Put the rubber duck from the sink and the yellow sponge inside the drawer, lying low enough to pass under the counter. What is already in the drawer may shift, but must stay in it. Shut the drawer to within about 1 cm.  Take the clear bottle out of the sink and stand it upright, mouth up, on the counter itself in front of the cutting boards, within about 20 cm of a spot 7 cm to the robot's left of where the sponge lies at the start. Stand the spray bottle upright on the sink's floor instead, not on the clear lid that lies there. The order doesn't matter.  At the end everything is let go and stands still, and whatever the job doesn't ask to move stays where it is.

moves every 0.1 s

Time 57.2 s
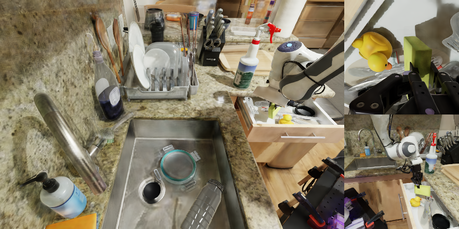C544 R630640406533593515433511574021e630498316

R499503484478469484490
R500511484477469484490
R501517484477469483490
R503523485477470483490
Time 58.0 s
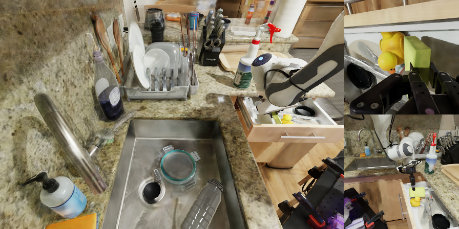C544 R629646395553585504416552514021e625503319

R503522497488485490490
R502517500493491493490
R503512501495495495490
R502509501497497496490
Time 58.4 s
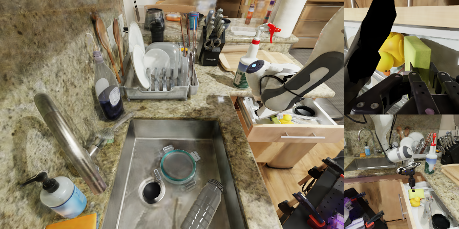C544 R630649395557582504418557504021e622506320

R502507501497498497490
R502506500498498497490
R502507500498499497490
R502507500
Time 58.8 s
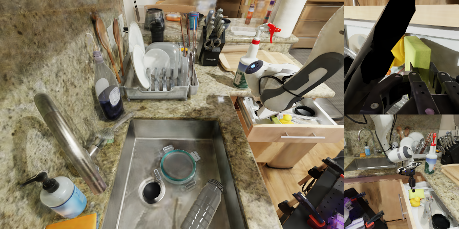C544 R630650395558581503419558502021e622507321

R501506500
R500504500
hold
hold
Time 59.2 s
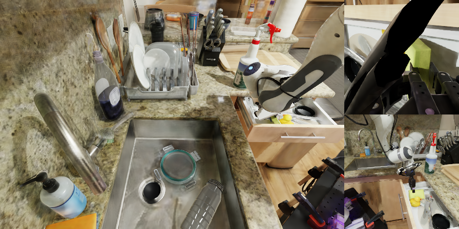C544 R630651395560580503420560501020e621508321

hold
hold
R499501500500500501535
R499501500500500501535
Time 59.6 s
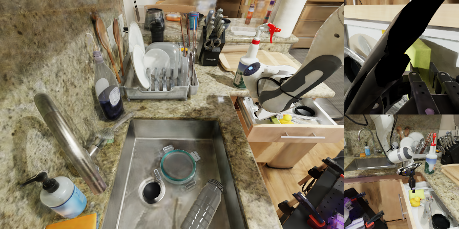C544 R630651395560580503420560501025e621508321

R499500500500500501535
R498499500500500501526
R493492500500500501518
R489485500500500501509
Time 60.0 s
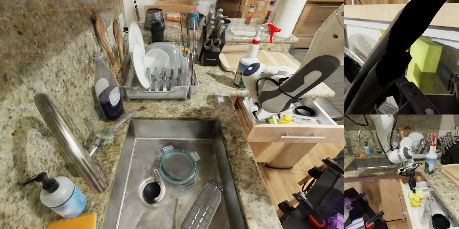C544 R629651395559580503420559501055e621508321

R486475498500500502500
R485466495499501503500
R492457488498502507500
R500451483496502512500
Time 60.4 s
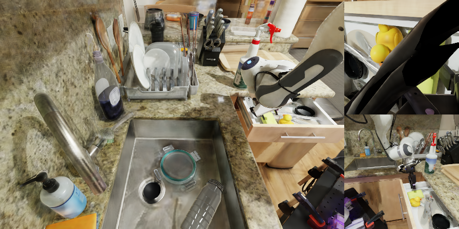C544 R624646397556583503417556501055e623505319

R512446469494503520500
R522442456493503526500
R532452440493503528500
R537462428494502529500
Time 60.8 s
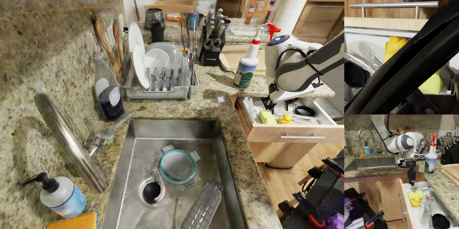C544 R630633389538592496407538501055e638493311

R539484416495501527500
R539502410497501526500
R533516416498501523500
R527524426498501522500
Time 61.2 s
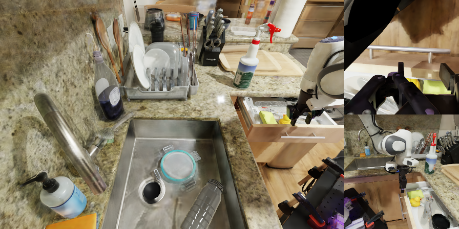C544 R642635368515598491401516501055e655484300

R517524446499500518500
R511523463500500514500
R505530480501500509500
R502539491501500505500
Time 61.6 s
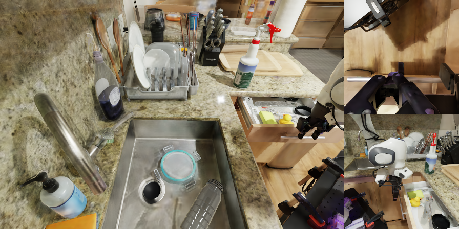C544 R645643358500599490400500502055e657484300

R502548498
R503555502
R503548504499498497500
R503539506499499498500
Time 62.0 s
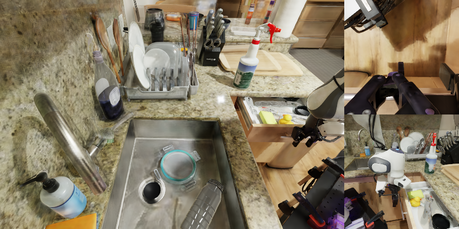C544 R645656357500600491400500502055e645490312

R502524506
R500511505
R499503503
R498498502
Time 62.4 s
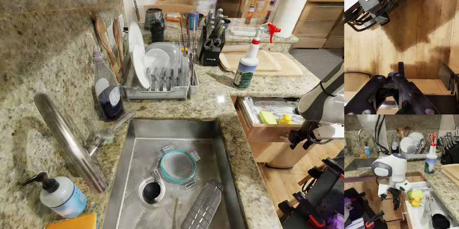C544 R646661358501599490400501502055e642495319

R497497500
R497497500
R498497500
R499497500
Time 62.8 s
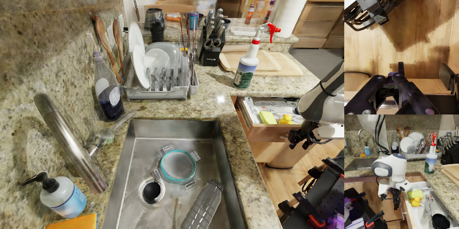C544 R646661359500599490400500502055e643495319

R499497500
R499497499
R499497499
R499497499
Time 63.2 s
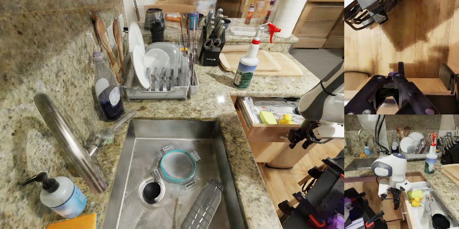C544 R646661359500600490400500502055e643494319

R500498498
R500499497
R501499497
R501500497
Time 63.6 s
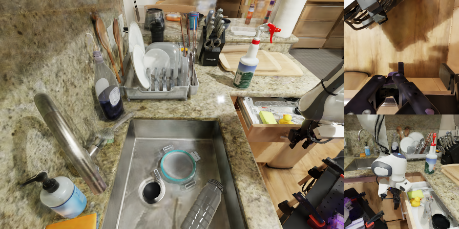C544 R645660359500600491400500502055e643494318

hold
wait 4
R500500505501500500500
R500500510502500500500
R500501515503500500500
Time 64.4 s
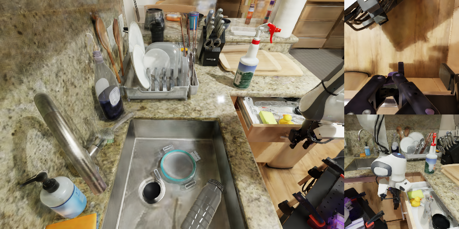C544 R646660359500600491400500502055e643494318

R500501519504500499500
R500502521505500499500
R500503521505500499500
R500504526506500499500
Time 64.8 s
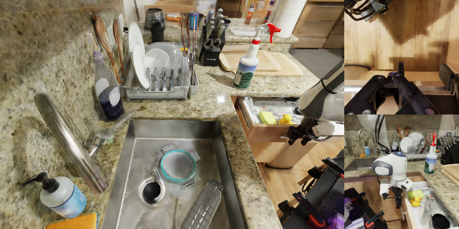C544 R645659363500600495400500501055e644494319

R501506532507500499500
R501506548512500499500
R501506564516500499500
R501507576519501499500
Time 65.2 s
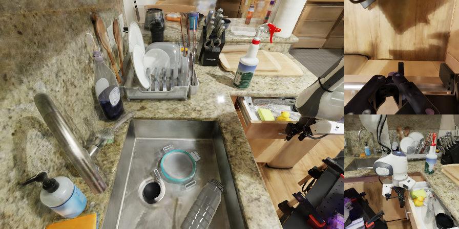C544 R646659371500600505400500501055e646495322

R501507582520501499500
R501508584521501499500
R501509583521501500500
R500510580519501500500
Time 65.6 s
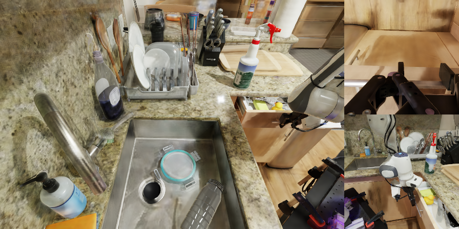C544 R646658391501597525400500501055e651501330

R499511578517501500500
R498512575514501500500
R496511573511500500500
R496511564508500501500
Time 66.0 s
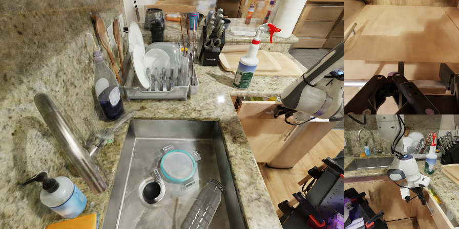C544 R647658409501593536400500502055e655507338

R496511556506500500500
R496511543504500500500
R496511533
R496511526
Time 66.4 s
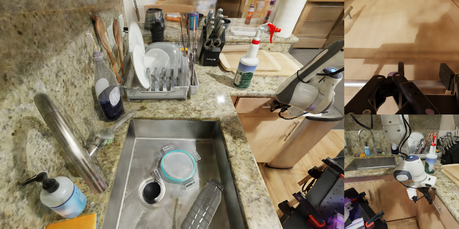C544 R647658419501591541400500502055e654510341

R496511522
R496511520
R496511520
R496511517
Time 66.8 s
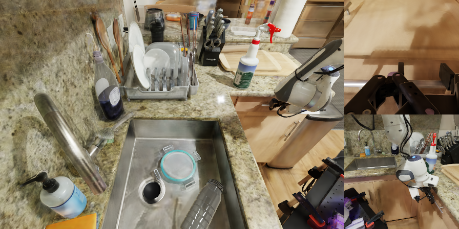C544 R647658423501591541400500502055e653511341

R496511514
R496511511
R496511511
R496511510
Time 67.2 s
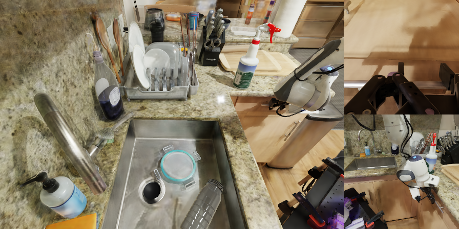C544 R647659424501592540400500502055e652512342

R496510510
R497507509
R498503507
R499501506
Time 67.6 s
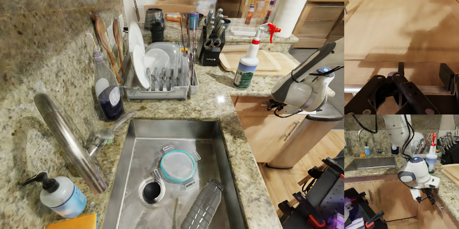C544 R647661425501592540400500501055e651514343

R499499505
R499498505
R500498505
R499494496501500500533
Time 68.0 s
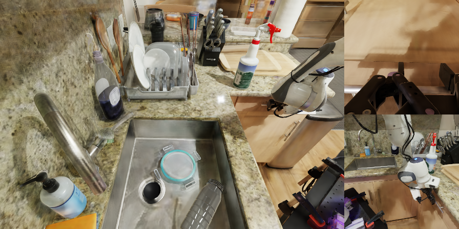C544 R647661425501592540400500501056e651514343

R499490488501500500533
R495479472500498500531
R489469455499495501523
R473457445495486501514
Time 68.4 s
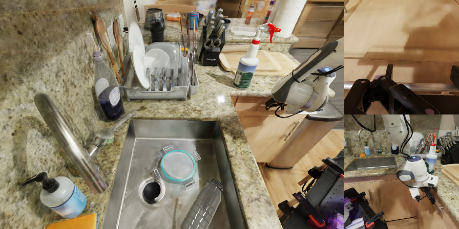C544 R644658422500591541400501499086e651511340

R462450438491478500506
R452445434487470499500
R445442431485465499500
R443443428484463499500
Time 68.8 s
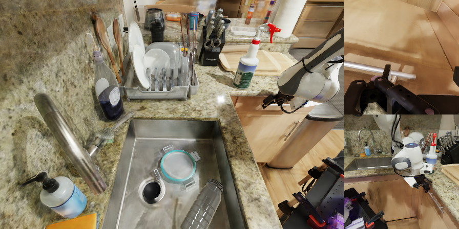C544 R627644412490595530404499471088e648498326

R445447426484463498500
R449453424485463497500
R452457425486463497500
R452463424486462497500
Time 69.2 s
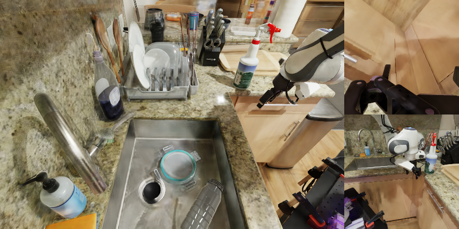C544 R607629396482598511422493438088e648488309

R452466425487462498500
R450471425488461498500
R448474426489461498500
R447480425490461498500
